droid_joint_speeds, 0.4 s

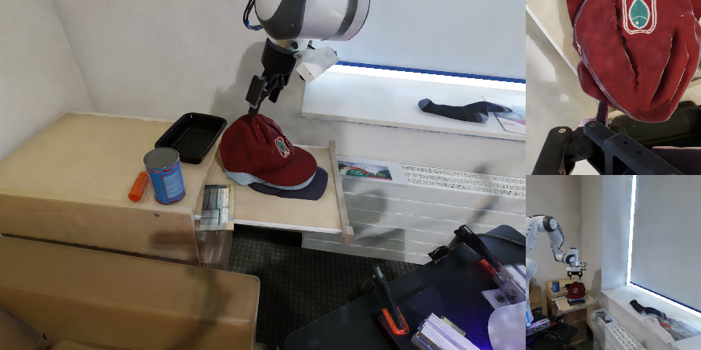R joints 9 22 3 -122 12 158 -32, 623 145 118, 21 14 -97, -54 84 1, 86. Camera 70 425 438, 67 -35 -66, -43 -90 6

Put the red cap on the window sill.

[-0.01, 0.09, 0.03, 0.06, 0.02, 0.05, -0.06, 0.00]
